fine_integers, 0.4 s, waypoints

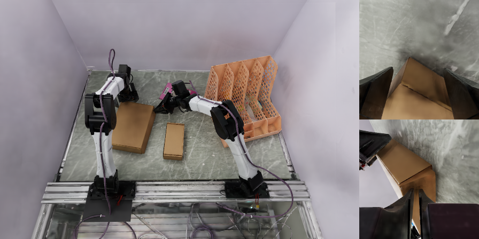R 421 128 49, 22 78 -58, -22 -54 -81, 10. L 472 303 34, 31 20 -93, 39 -92 -7, 85. Camera -186 43 943, 52 -4 -85, -1 -100 4
42078,12842,4857,-21602,3707,-1217,979,47218,30273,3437,-29034,-5717,-5250,8451

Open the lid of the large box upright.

41721,13156,7989,-21018,2982,-1505,1001,47109,28411,4407,-29478,-5767,-5395,8367
